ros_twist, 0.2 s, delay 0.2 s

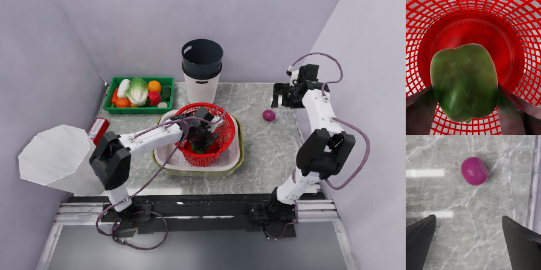R 435 -385 199, 60 0 -80, -2 -100 -1, 89. L 277 -5 115, 33 -35 -88, -74 -68 -1, 72. Camera -124 7 864, 51 -3 -86, -2 -100 2

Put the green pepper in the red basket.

right_twist: {linear: {x: 0.000, y: 0.000, z: 0.000}, angular: {x: 0.00, y: 0.00, z: 0.00}}
right_gripper: {position: 0.090}
left_twist: {linear: {x: 0.000, y: -0.001, z: 0.000}, angular: {x: 0.01, y: -0.01, z: 0.00}}
left_gripper: {position: 0.088}
